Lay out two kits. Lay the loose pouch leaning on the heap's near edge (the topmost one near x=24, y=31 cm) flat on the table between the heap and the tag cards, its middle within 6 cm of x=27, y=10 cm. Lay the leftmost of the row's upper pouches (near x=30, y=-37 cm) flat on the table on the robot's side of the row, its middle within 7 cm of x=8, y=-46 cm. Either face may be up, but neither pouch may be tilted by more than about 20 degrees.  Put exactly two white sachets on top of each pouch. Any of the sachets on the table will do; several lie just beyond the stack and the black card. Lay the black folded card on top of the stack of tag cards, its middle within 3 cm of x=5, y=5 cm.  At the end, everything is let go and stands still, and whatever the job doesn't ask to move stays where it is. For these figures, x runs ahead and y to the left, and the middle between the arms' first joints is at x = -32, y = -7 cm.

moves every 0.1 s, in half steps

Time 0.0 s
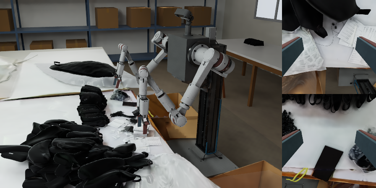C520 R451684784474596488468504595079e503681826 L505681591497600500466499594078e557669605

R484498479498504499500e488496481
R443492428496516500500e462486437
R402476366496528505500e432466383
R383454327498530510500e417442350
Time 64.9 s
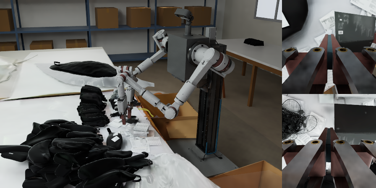C520 R483705686496598481477481405000e487665779 L476703661504597522521477595000e546667623

hold
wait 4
R512498492 L511500498
R522498487 L524502494
R525496486 L527502491
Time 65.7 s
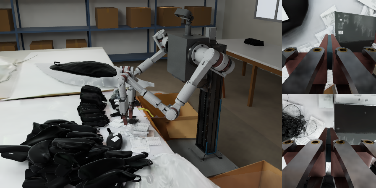C520 R486704685496598481478481404000e488666777 L479703660504597522521477595000e548668621

R526496486 L527502491e515508476
R526496486 L524502492e514506473
R526496486e522508480 L526502488
R514498490e518508485 L517502495
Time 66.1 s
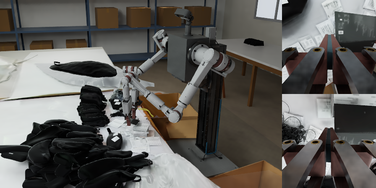C520 R491704683496598481477481405000e491667774 L484703658504597522521477595000e551670617

R517500489 L517502495
R522500487 L522502493
R526500486 L524502492
R526502486 L526502493
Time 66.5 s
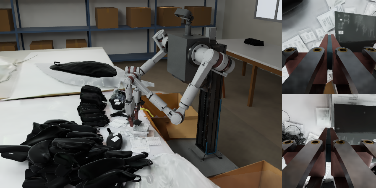C520 R496704681496598481478481404000e493667772 L489704655504597522521477595000e555672616

R526502486 L527504491
R526500486 L527504491
R514500490 L516502497
R514504490 L514504497
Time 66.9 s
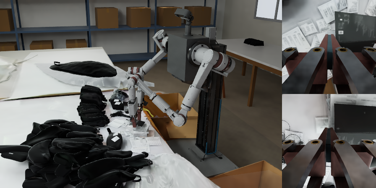C520 R500705679496598481478481404000e496668770 L493704654504597522521477595000e558675615

R521506489 L522508493
R524506487 L524510492
R524508487 L524510492
R521506489 L520508492
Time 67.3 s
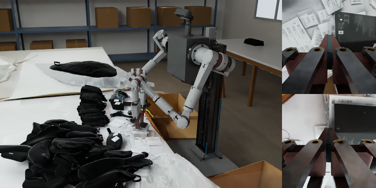C520 R505707677496598481478481404000e498669768 L498706652504597522521477595000e563677613

R514508490 L515510495
R512510492e497496497 L513512499
R508506501e492498504 L507508494
R503502510 L500504489
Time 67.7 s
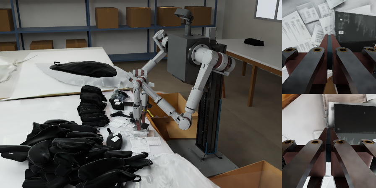C520 R507708676496598480477480405000e498669768 L500708651504597523522477595000e565678612

R503498514 L499500487
R503496516 L495496485
R502476518 L494474481
R505454521 L494452476
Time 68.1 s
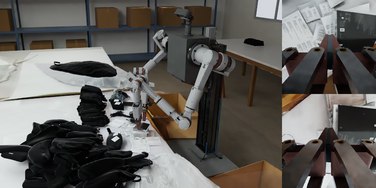C520 R508704679496598480478479405000e498669769 L500705649506597524523475594000e564677611

R507438528500500500540 L490438471500498500540
R506428534500500500540 L490428464500498500540
R508426537499500502540 L487424459499500502540
R509426540499500502540 L484424456499500502540
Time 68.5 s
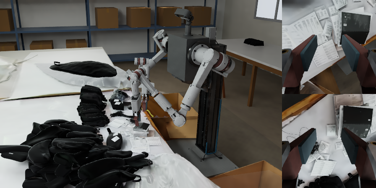C520 R510689688495598481478480405048e495666768 L498690640506597523522476594047e557671608

R505458521498500499536 L490458475500500500537
R499490502498500499523 L496490494500500500524
R500500500500500500508 L500500500500500500510
hold
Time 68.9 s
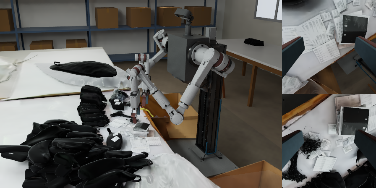C520 R510685689495598480478479405077e494664767 L497685637505597523522476595076e553668606

hold
hold
hold
hold
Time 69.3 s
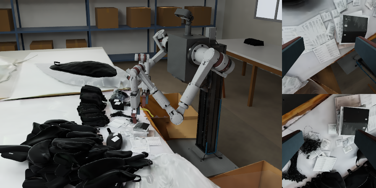C520 R510685689495598480478479405077e494664767 L497685637505597523522476595076e553668606

hold
hold
hold
hold
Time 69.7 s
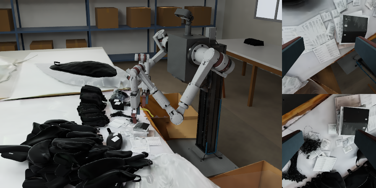C520 R510685689495598480478479405077e494664767 L497685637505597523522476595076e553668606

hold
hold
hold
hold
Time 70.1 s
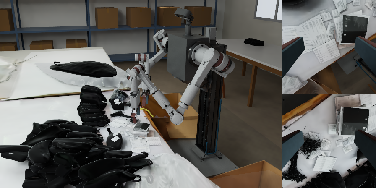C520 R510685689495598480478479405077e494664767 L497685637505597523522476595076e553668606

done
